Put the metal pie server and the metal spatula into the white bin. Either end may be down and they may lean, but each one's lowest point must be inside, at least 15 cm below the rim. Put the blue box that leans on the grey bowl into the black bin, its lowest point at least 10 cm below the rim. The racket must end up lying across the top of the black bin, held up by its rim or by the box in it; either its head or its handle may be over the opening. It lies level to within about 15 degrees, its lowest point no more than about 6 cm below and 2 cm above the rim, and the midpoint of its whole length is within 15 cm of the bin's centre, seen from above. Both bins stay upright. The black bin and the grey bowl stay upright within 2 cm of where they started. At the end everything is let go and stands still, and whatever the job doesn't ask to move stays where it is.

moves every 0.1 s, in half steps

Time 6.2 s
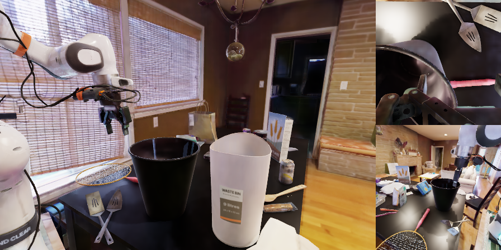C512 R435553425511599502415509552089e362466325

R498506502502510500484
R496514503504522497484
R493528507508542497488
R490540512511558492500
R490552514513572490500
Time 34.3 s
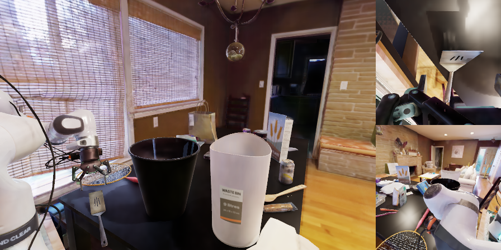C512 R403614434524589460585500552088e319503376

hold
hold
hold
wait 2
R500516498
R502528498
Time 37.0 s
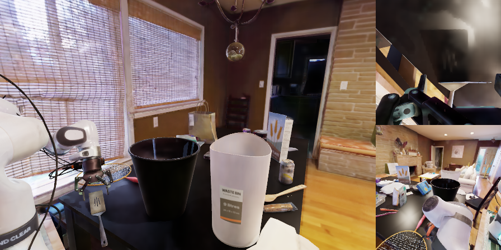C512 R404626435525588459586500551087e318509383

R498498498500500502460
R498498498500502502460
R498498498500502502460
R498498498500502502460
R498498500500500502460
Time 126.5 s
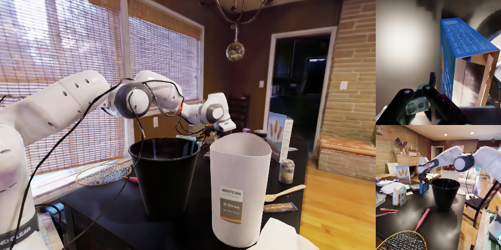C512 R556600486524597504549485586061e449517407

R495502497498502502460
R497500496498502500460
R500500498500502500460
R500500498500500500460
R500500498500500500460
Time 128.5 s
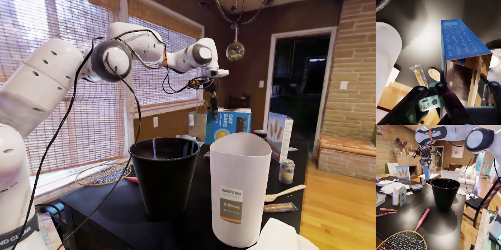C512 R532541474515598488513510599042e436487399

R394374439475462498490
R376394427477462495490
R362412415477464495490
R350436403477462493490
R340454392479462493490
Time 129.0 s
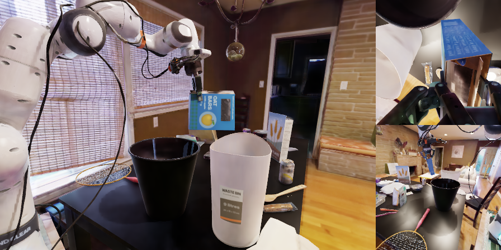C512 R511522466518596480491522597042e420471389

R338476387480460491490
R339490384482460490490
R345508386486458488490
R350520389490456485490
R363532395494458487490
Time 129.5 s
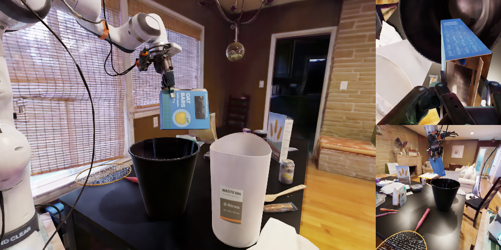C512 R481520450524593473469534589042e399458368

R374538401496462486490
R399536416500468488490
R419534429502472488490
R448526447504478489490
R468520462504482489490
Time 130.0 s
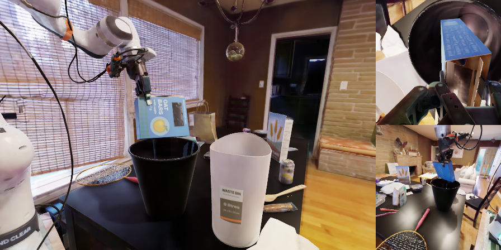C512 R461526437530592474456538581042e384456350

R491510479505488491490
R505504491507490491490
R512500500507492491490
R515498504507494491490
R515496504507494491490
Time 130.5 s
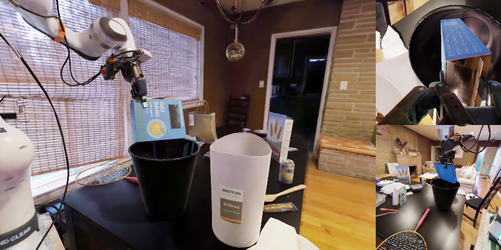C512 R459528434531591475454538580042e381456345

R515494506507494491490
R512494502505496493490
R506496499
R504498497
hold
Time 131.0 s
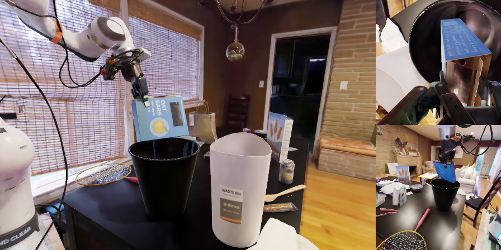C512 R460527435535591477454538580042e380457344

hold
hold
hold
hold
hold
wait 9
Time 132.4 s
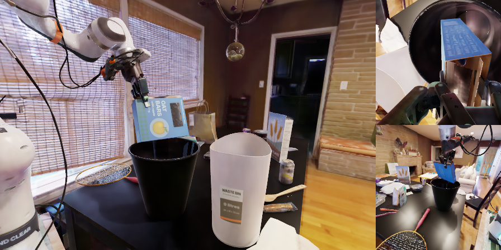C512 R461527435535591477454538580042e381457344

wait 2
R501518504500500502490
R501540504502498502490
R501578504
R498610502505496503490
R497632496
R495638493
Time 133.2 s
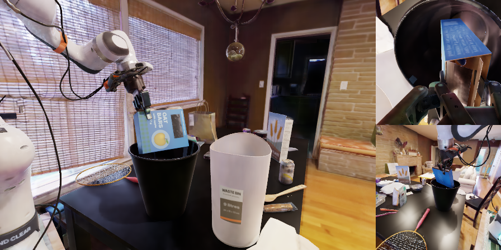C512 R461542437534592480450536579042e382456346

R497624490
R497608490
R499588492
R499574492502506498490
R501556492502506498490
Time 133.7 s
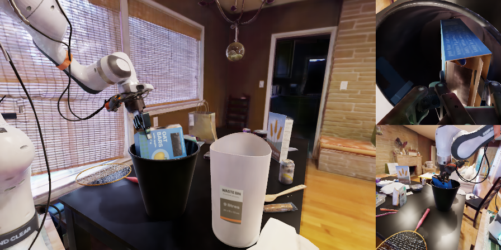C512 R460560437533592479449536578042e385456350

R502544490502506498490
R503528491504504497490
R502516490504504497490
R502508490504504497490
R502506490504506497490
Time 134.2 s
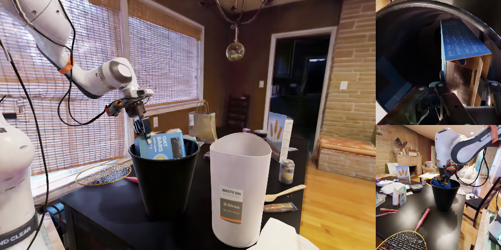C512 R460564437533592479449536578042e387456352

R502506490504506497532
R502506490504506497532
R501506490502504498532
R497504490502502498525
R495502493500502498516
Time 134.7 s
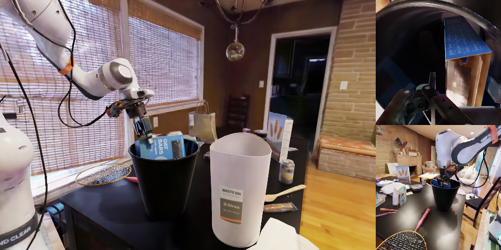C512 R461565436533592480451535580071e386456352

R493500495500500498507
R495498497
hold
hold
hold
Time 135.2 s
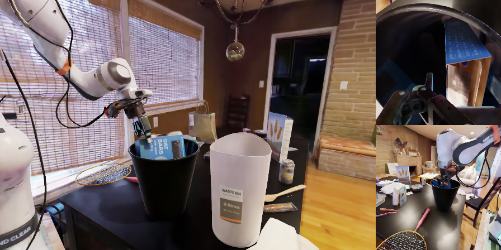C512 R461564435534592480452535580074e385456351

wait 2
R497480509
R494460513
R498428525501504504500
R498402531501508508500
R511394549507520517500
R522400564510530525500
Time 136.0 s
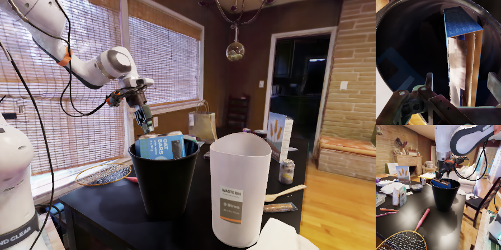C512 R462551440534593482457532584074e385456351

R540422579515538532500
R560446590518546538500
R581474597520550539500
R592494602522552537500
R604514600521552533500
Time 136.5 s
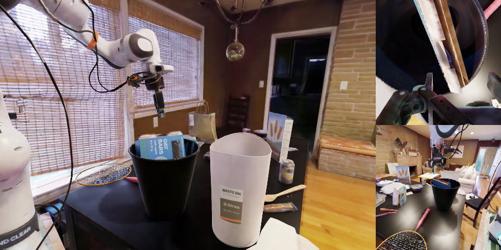C512 R473540452517598490475514596074e393456360

R607526595521550531500
R616538588520548527500
R624546585520546523500
R631558582519544519500
R635566581521542517500
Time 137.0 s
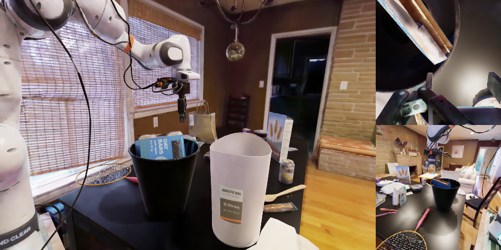C512 R497547464502600502507497600074e412462377

R637576577520542515470
R637580575522540515470
R632582571524542513474
R630584570526542510483
R623584569527546508493
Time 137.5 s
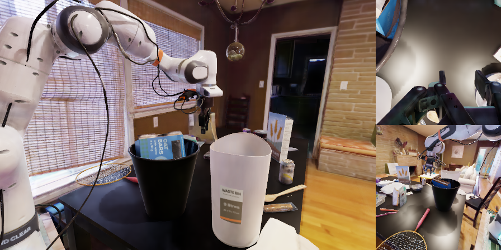C512 R522560472500599516533485593044e429474387

R621586567529546508500
R619586565529548506500
R618586561529548504500
R616594562527546502500
R614600562526544500500
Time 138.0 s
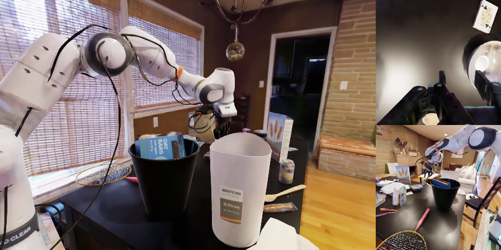C512 R545575478507594532559470575044e442487392

R609616565524538498500
R601630568524532498500
R583640567522524499500
R568642565522516499500
R549626559520510499500
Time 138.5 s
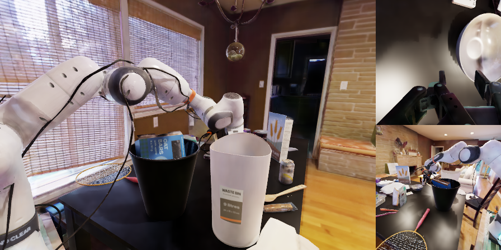C512 R561597483516590541570461559044e452506397

R537608555518504499500
R523580549514500500500
R515556544512498498500
R506534540510496499500
R499518536508496499500
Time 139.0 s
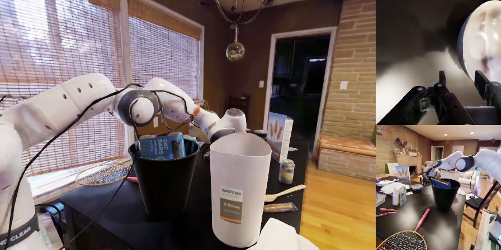C512 R566609486518588544572457555044e456520399

R493512531506494501500
R490510530504494501500
R488512526504494501500
R485514524505494503500
R485516520503494504500
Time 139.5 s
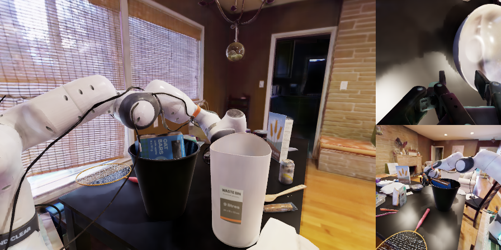C512 R566610489518586547571456554044e456522399

R488512516
R491506509
R495500505
R498496498
R501496494
